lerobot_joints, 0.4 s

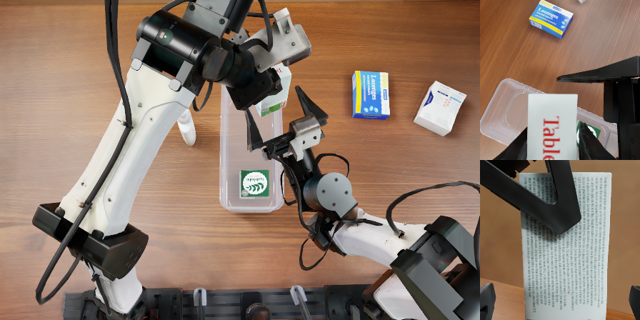R joints 40 88 23 81 17 -6, 338 -36 275, 90 36 25, 37 -93 1, 94. L joints -32 109 127 -78 21 31, 347 -27 330, 22 -56 -80, -93 -37 1, 28. Camera 31 27 911, 30 0 -95, -2 -100 0
{"right_j1.pos": 39.9, "right_j2.pos": 87.8, "right_j3.pos": 22.9, "right_j4.pos": 80.6, "right_j5.pos": 17.0, "right_j6.pos": -6.5, "right_grip.pos": 99, "left_j1.pos": -32.0, "left_j2.pos": 108.9, "left_j3.pos": 127.3, "left_j4.pos": -77.8, "left_j5.pos": 21.2, "left_j6.pos": 31.2, "left_grip.pos": 29}

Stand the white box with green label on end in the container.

{"right_j1.pos": 40.1, "right_j2.pos": 73.6, "right_j3.pos": 11.7, "right_j4.pos": 72.1, "right_j5.pos": 18.8, "right_j6.pos": -3.5, "right_grip.pos": 100, "left_j1.pos": -27.0, "left_j2.pos": 113.6, "left_j3.pos": 125.4, "left_j4.pos": -75.9, "left_j5.pos": 27.2, "left_j6.pos": 43.1, "left_grip.pos": 25}
